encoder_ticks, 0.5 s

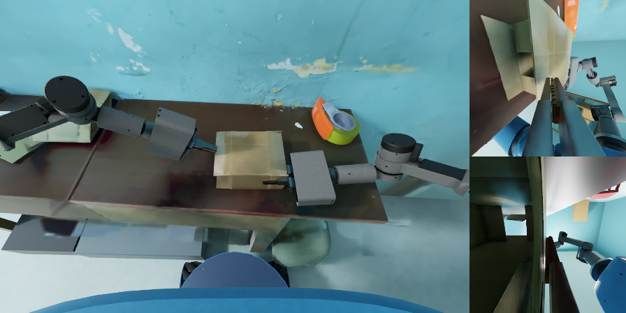R joints -19 44 -86 -12 -45 -112, 386 -88 59, 1 98 -17, -100 1 1, 2. L joints -4 55 -83 -140 46 -22, 453 59 110, -1 -88 -47, 0 -47 88, 0. Base. Head 0 57. Camera 148 0 545, 54 0 -84, 0 -100 0
1831,2547,1073,1913,1531,773,2,1997,2674,1102,456,2574,1793,0,0,0,2048,2048,2700

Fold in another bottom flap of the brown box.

1831,2547,1073,1913,1531,773,0,2022,2703,1124,467,2558,1804,0,0,0,2048,2048,2699
